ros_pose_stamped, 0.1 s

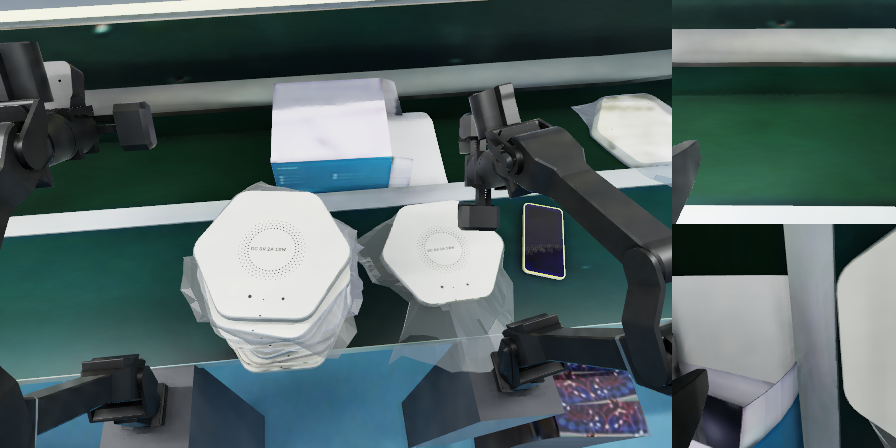R 309 -262 146, 50 0 -86, -86 10 -50, 86. L 355 308 288, 77 1 -64, 1 -100 -1, 86. Camera -124 2 764, 50 -4 -86, -9 -100 0
right_pose: {position: {x: 0.3089, y: -0.2621, z: 0.1459}, orientation: {x: -0.648, y: 0.716, z: -0.176, w: 0.193}}
right_gripper: {position: 0.0860}
left_pose: {position: {x: 0.3551, y: 0.3077, z: 0.2877}, orientation: {x: -0.905, y: -0.001, z: -0.426, w: 0.005}}
left_gripper: {position: 0.0860}

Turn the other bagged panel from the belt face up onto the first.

right_pose: {position: {x: 0.3799, y: -0.3264, z: 0.1586}, orientation: {x: -0.610, y: 0.743, z: -0.195, w: 0.195}}
right_gripper: {position: 0.0859}
left_pose: {position: {x: 0.3551, y: 0.3077, z: 0.2876}, orientation: {x: -0.905, y: -0.001, z: -0.426, w: 0.005}}
